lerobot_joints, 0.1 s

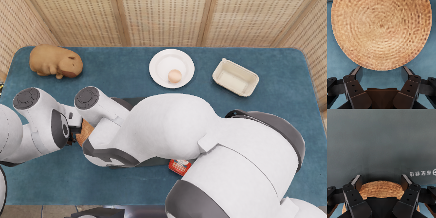R joints 29 34 20 -117 -21 146 105, 382 200 35, 0 -1 -100, -100 -6 0, 70. L joints -3 10 16 -158 -11 167 65, 371 359 35, 0 0 -100, -100 -7 0, 70. Camera 172 -10 876, 35 2 -94, 7 -100 0
{"right_j1.pos": 29.2, "right_j2.pos": 33.6, "right_j3.pos": 20.1, "right_j4.pos": -116.6, "right_j5.pos": -20.5, "right_j6.pos": 146.1, "right_j7.pos": 105.1, "right_grip.pos": 82, "left_j1.pos": -2.9, "left_j2.pos": 9.8, "left_j3.pos": 16.4, "left_j4.pos": -157.7, "left_j5.pos": -11.2, "left_j6.pos": 167.0, "left_j7.pos": 65.2, "left_grip.pos": 82}

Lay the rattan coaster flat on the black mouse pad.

{"right_j1.pos": 26.3, "right_j2.pos": 30.8, "right_j3.pos": 20.4, "right_j4.pos": -121.5, "right_j5.pos": -20.0, "right_j6.pos": 149.0, "right_j7.pos": 102.8, "right_grip.pos": 82, "left_j1.pos": -6.8, "left_j2.pos": 8.9, "left_j3.pos": 15.4, "left_j4.pos": -158.8, "left_j5.pos": -10.3, "left_j6.pos": 167.3, "left_j7.pos": 59.7, "left_grip.pos": 82}
